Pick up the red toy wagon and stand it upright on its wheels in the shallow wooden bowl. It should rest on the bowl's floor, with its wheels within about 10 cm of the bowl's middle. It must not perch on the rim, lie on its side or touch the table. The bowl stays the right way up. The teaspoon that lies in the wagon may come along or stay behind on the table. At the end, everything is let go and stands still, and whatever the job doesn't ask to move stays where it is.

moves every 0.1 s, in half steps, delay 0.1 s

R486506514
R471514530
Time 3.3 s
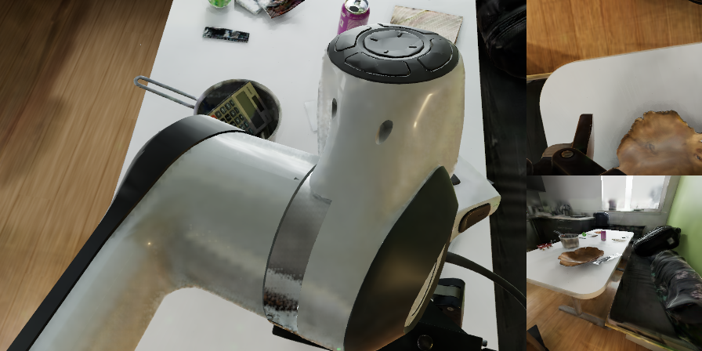C560 R532637286514597481407520530088e464567194

R441530561502500502500
R412544589506500503500
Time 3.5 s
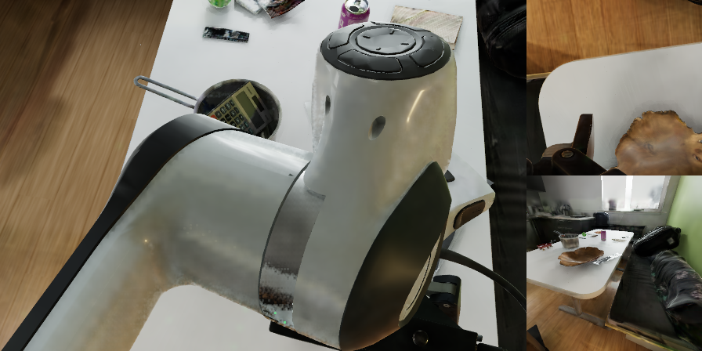C560 R531637286515597480406520529088e464567194

R391556610505502505500
R381562618507502505500
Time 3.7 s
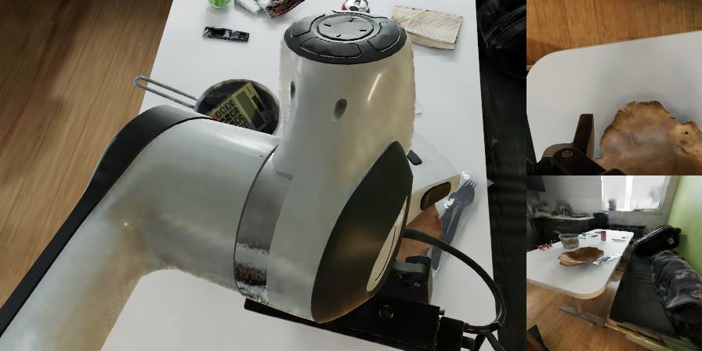C560 R524640293514597482406519528088e465566197

R376566624507504507500
R376566626507504509500
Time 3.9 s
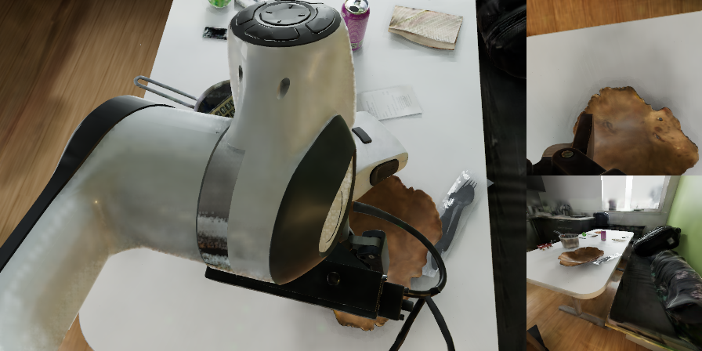C560 R515645302514598484406518528088e467564200

R378566628507504509500
R377564630506504511500
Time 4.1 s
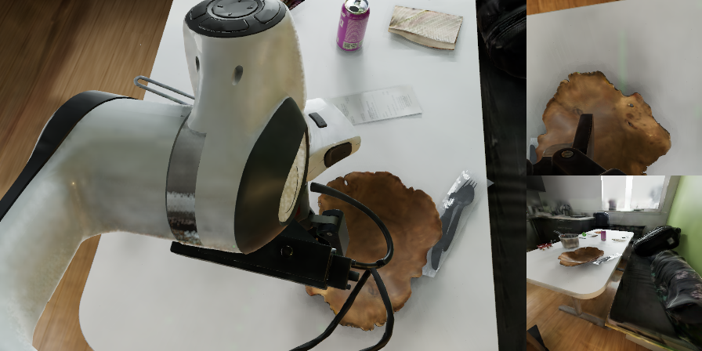C560 R509649308513598485405517528088e469563204

R377566632508504511500
R375568631508504511500
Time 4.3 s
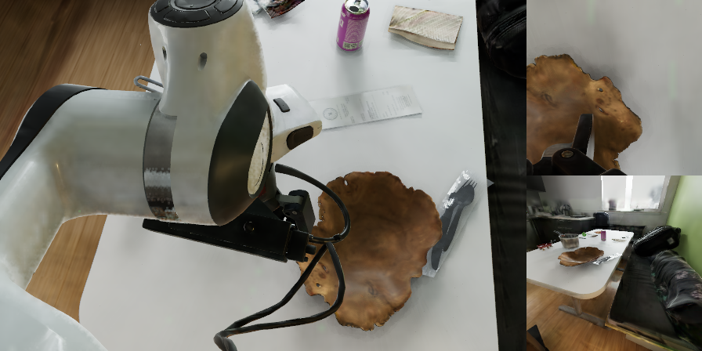C560 R498655319512599488405515528088e471560212

R375572631506504511500
R373574631506504513500
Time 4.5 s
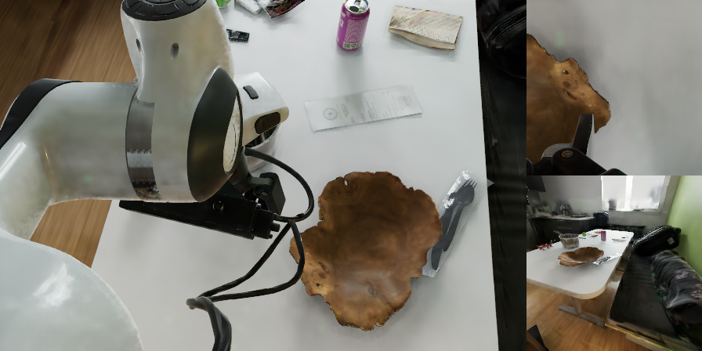C560 R489661328510599491405512528088e473559220

R373578631506504513500
R375580631506504513500
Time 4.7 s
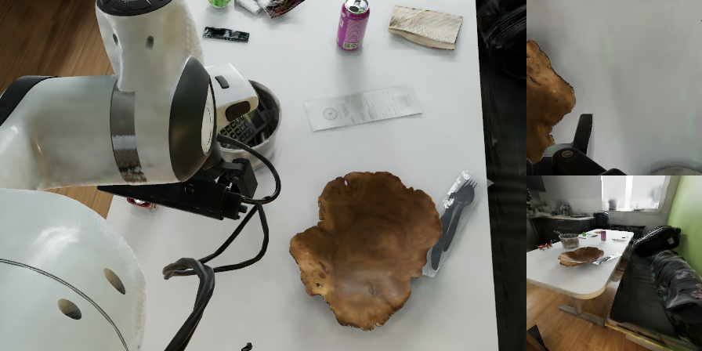C560 R480666337508599493404510528088e476559229

R381586630504502511500
R385590629505502509500
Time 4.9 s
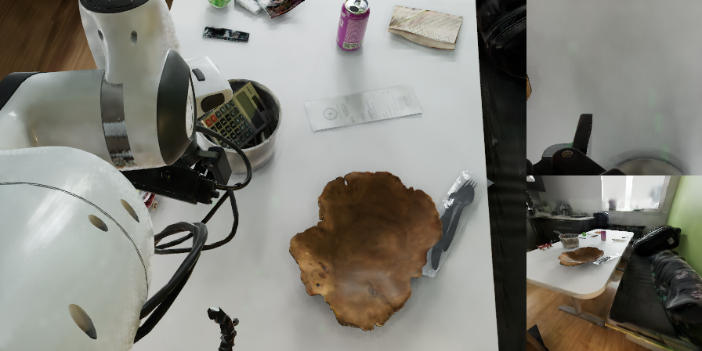C560 R473671344505600495404506528088e478559236

R390598628505502507500
R390606626505502507500
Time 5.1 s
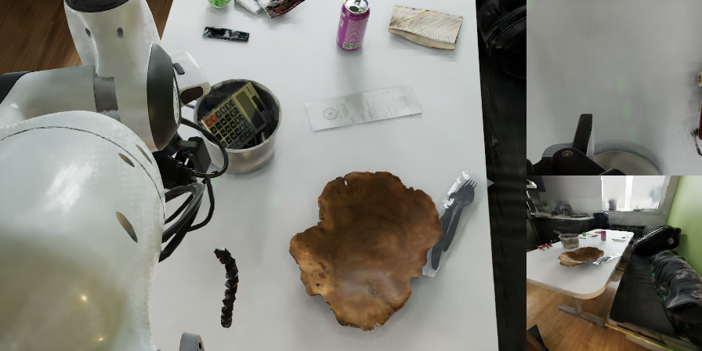C560 R465677352503600497404504528088e480561246

R398614617503502505500
R405618610503504505500
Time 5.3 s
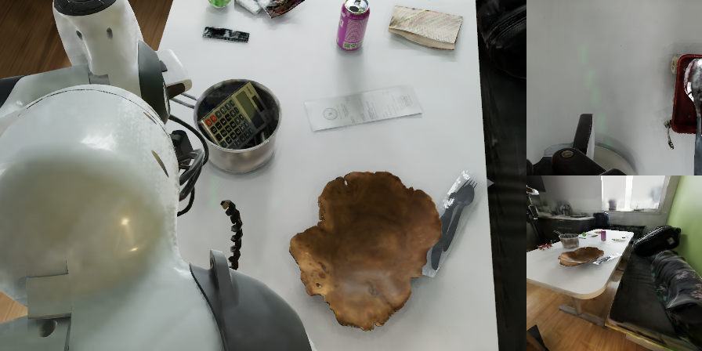C560 R455686362502600499404502527088e483566260

R427614589
R447608574
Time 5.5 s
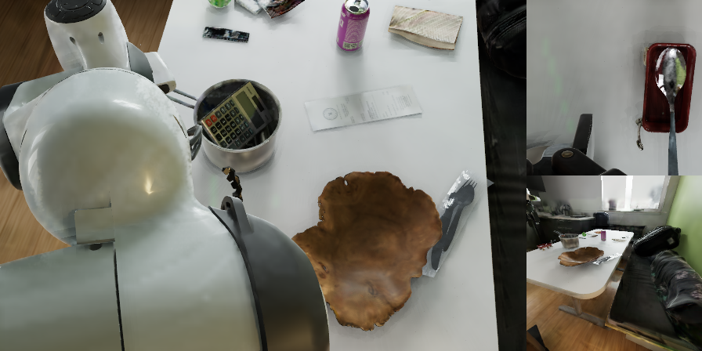C560 R447695368500600500404500527088e484572270

R471588554
R486568538
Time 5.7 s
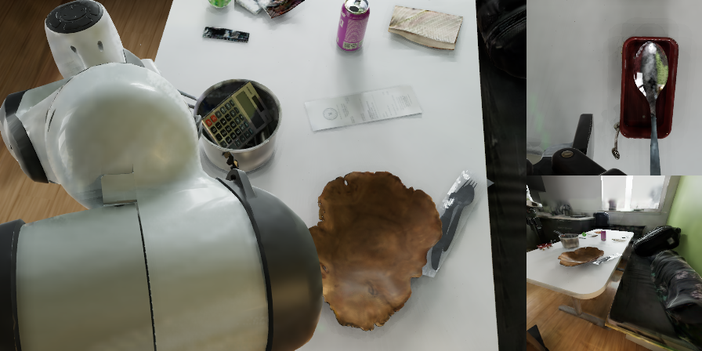C560 R443703372499600500404499527088e484577277

R495538528
R501516520
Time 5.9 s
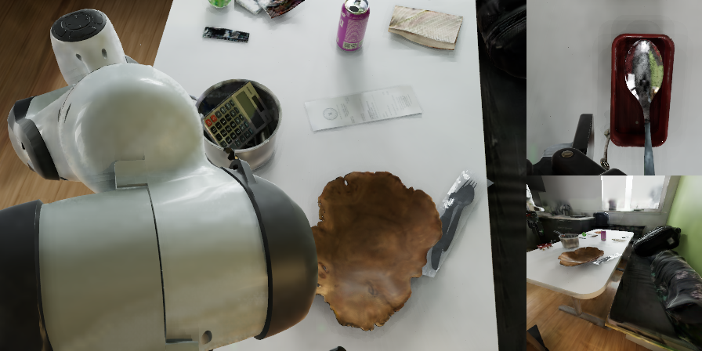C560 R442708374499600499404499528088e484581281

R501502516
R502496512
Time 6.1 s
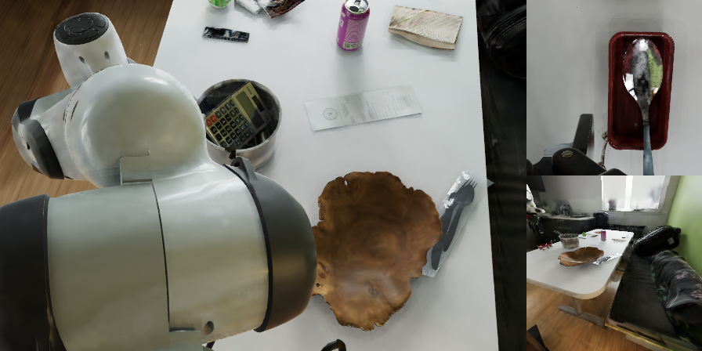C560 R442710375498600499404498528088e484582283

R503496509
R503500507
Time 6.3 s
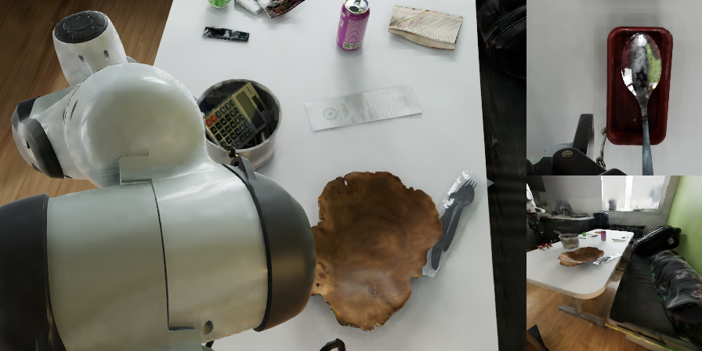C560 R442710376499600500404499528088e484582283

R504500503
hold
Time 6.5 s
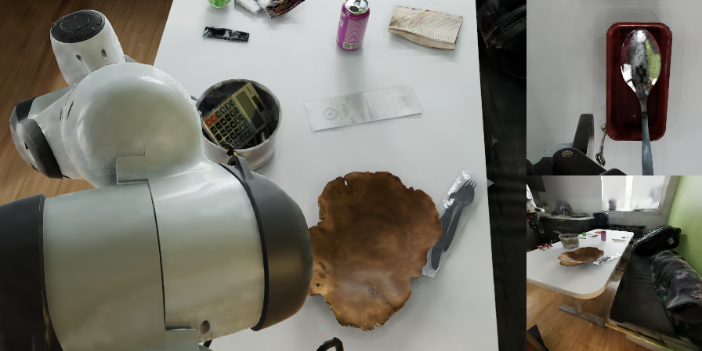C560 R442710377499600501404499529088e483583283

hold
hold
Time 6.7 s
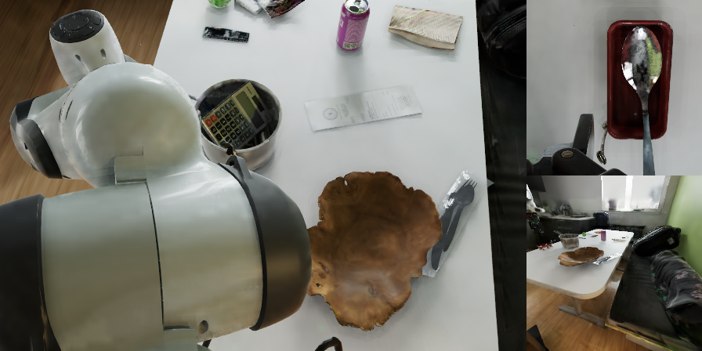C560 R442710377500600501404500529088e483583283

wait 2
R506516501
R510530502
R512556504
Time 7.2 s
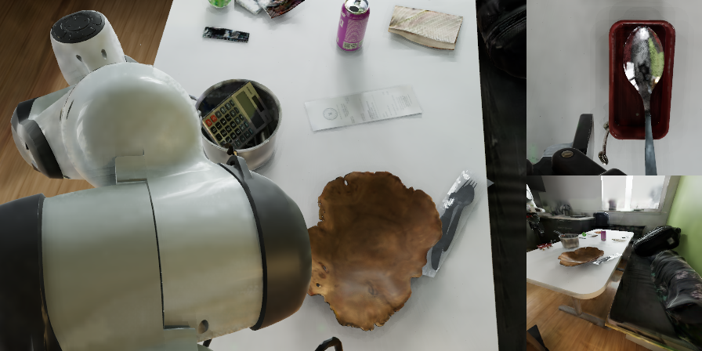C560 R443710377500600500404500529088e483583283

R509570508500498502500
R503560509
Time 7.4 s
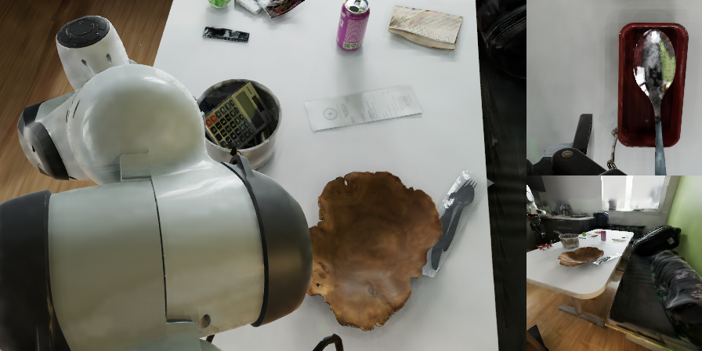C560 R444714376501600499404501529088e484584285

R498556510
R494548511
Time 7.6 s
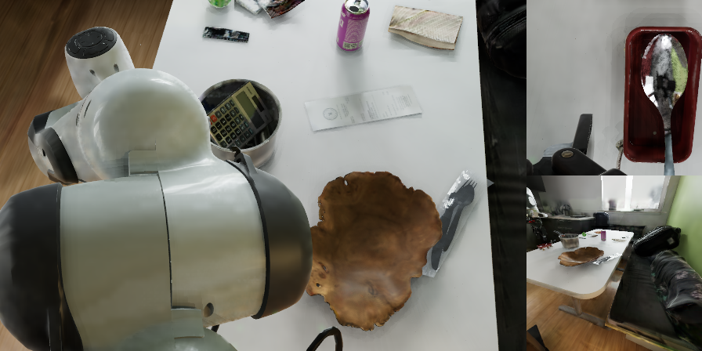C560 R445719376501600499404501529088e484587287

R494542511
R492538509
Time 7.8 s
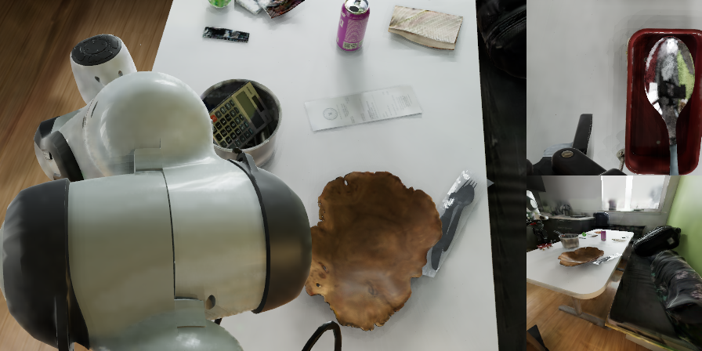C560 R445722376501600499404501528088e484588288

R494532509
R495526507
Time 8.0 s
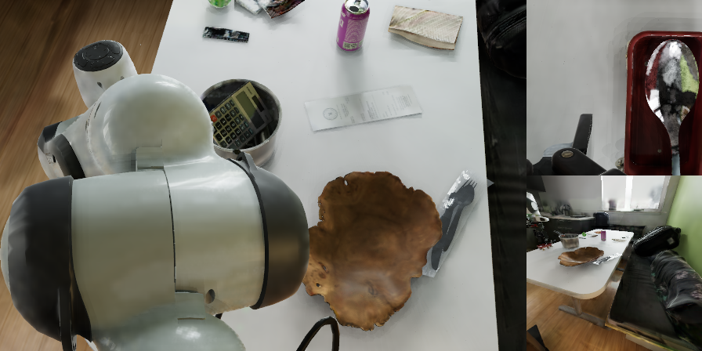C560 R445725376501600498404501528088e484590290

R495522507
R495514507
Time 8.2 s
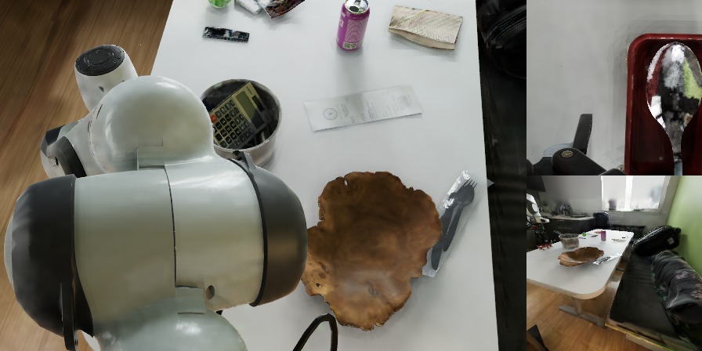C560 R445727376500600498404501528088e484591291

R495514507
R495516507
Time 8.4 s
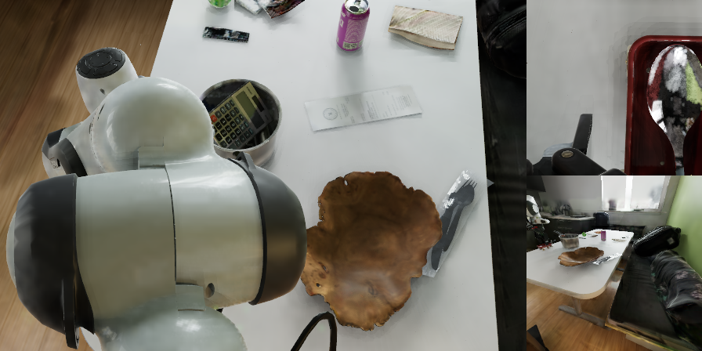C560 R445729376500600498404501528088e483592291

R497516508
R497512508
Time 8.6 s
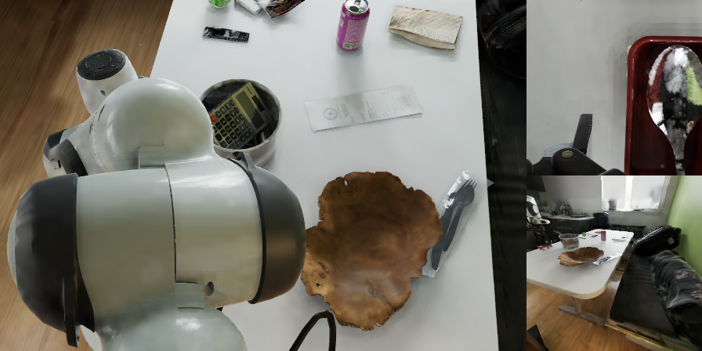C560 R445730376500600499404501528088e483593292

R495508507
R495504507
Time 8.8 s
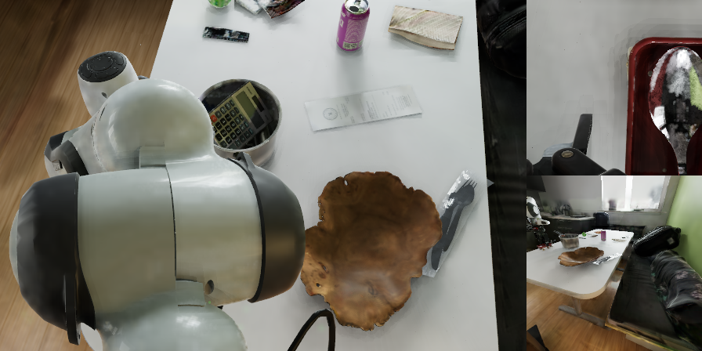C560 R445731377500600498404501528088e483594292

R495500507
R495500505
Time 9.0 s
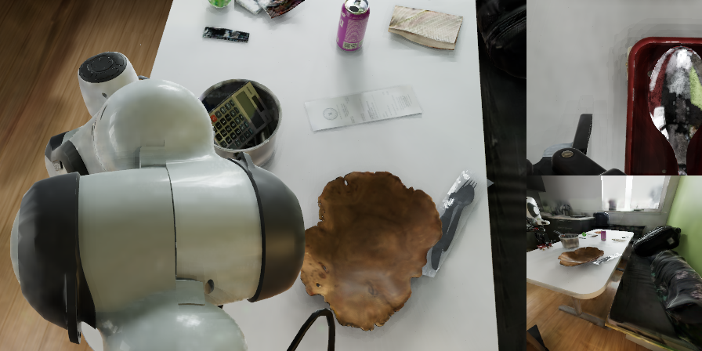C560 R445731377500600498404501528088e483594292

R497500506
R497500504
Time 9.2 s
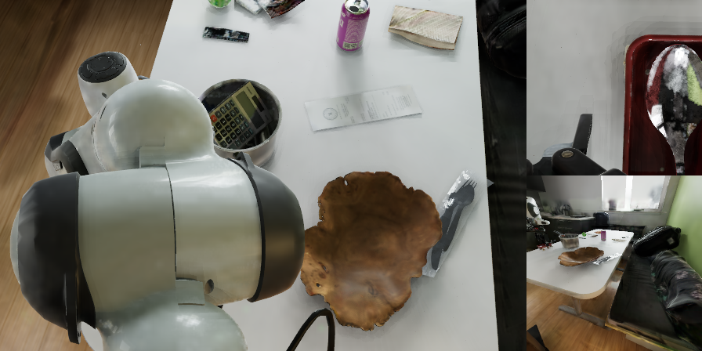C560 R444731377500600499404500528088e483594292

hold
hold
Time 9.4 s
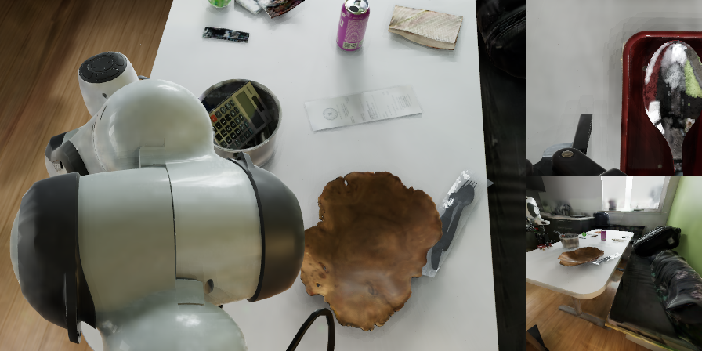C560 R444731378500600500404500528088e483594292

hold
hold
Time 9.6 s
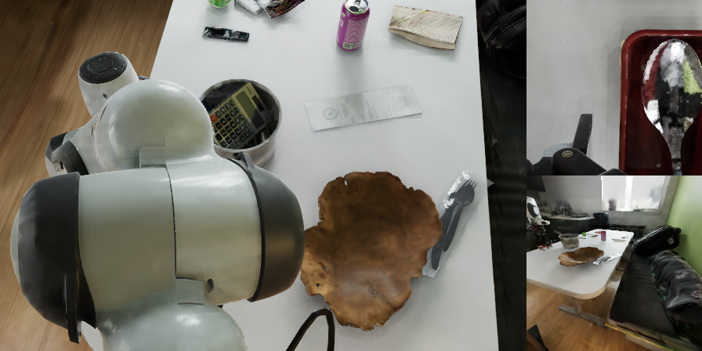C560 R444731378500600500404500528088e483594292

hold
R501500496500500500460
R501500496500500500460
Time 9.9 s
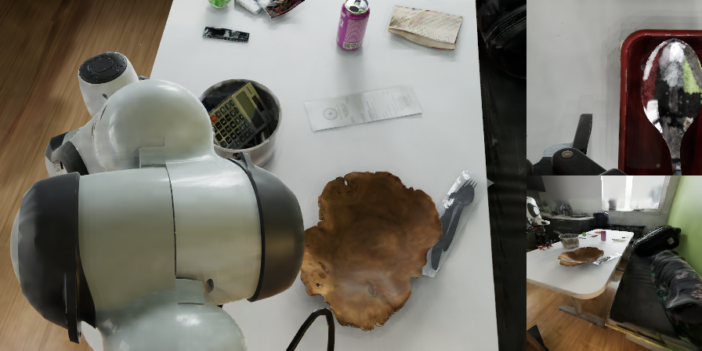C560 R444731378499600500404499528087e483594292

R501500496500500500460
R502500498500500500460
